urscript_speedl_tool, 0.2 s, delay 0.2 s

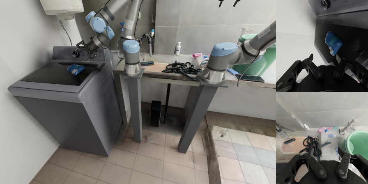R 652 44 1038, 11 88 45, 96 2 -27, 88. L -471 304 873, -86 50 -8, 49 86 14, 87. Camera 540, -3 62 79, 100 4 0

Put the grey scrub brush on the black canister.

speedl(in_tool([0.034, -0.022, 0.212, -0.01, 0.04, 0.45]), a=5) # right
rq_move(0) # right
speedl(in_tool([0.000, 0.000, 0.000, 0.00, 0.00, 0.00]), a=5) # left
rq_move(1) # left
